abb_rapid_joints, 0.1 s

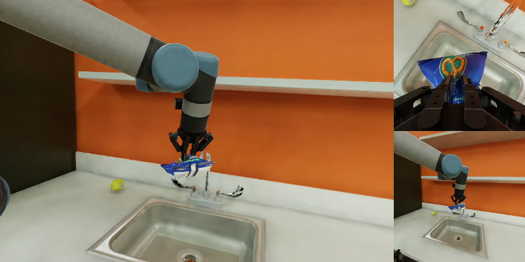R joints -234 -88 107 -111 -67 -87, 477 -260 370, 33 22 -92, 56 -83 1, 15. Camera -137 -476 552, 94 30 -16, 31 -95 6
MoveAbsJ [-233.8,-88.1,107.4,-110.9,-66.6,-87.4], vmax, fine, tool0;
g_MoveTo 15.1;

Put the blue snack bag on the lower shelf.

MoveAbsJ [-232.3,-93.2,102.6,-105.3,-66.4,-77.5], vmax, fine, tool0;
g_MoveTo 15.3;
